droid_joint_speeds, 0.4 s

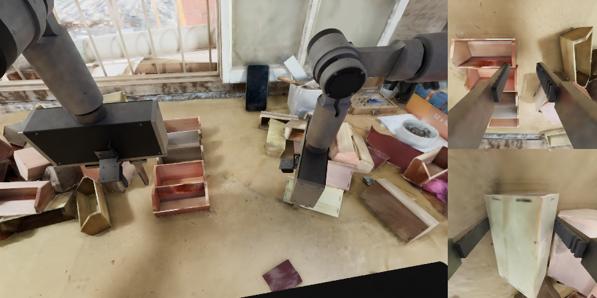R joints 24 73 -10 -98 103 89 18, 420 -227 23, 14 -11 -98, 86 -48 17, 71. L joints -39 85 -1 -94 -120 92 91, 425 126 124, 17 0 -99, 0 100 0, 33. Torso joints 648. Base. Head -9 43. Camera 143 -7 446, 73 -10 -68, -15 -99 -1

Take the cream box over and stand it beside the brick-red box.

[0.02, -0.01, 0.02, 0.01, 0.03, 0.03, -0.02, 0.67, 0.01, -0.08, -0.02, -0.05, -0.01, -0.06, -0.06, 0.63, 0.000, 0.000, 0.000, 0.000, 0.00, 0.00]
